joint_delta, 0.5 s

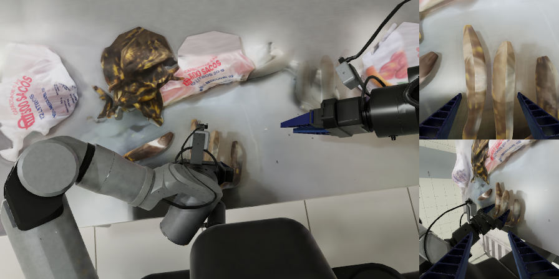R joints 100 -112 -112 -113 -158 56 -76, 332 -168 220, 20 78 -59, -4 -60 -80, 58. L joints 67 178 79 -134 56 70 -29, 322 19 14, 50 -12 -86, -21 -98 1, 90. Camera 142 23 934, 25 -3 -97, -12 -99 0

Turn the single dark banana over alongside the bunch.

R500500500500500500500498 L476480520484536502511501
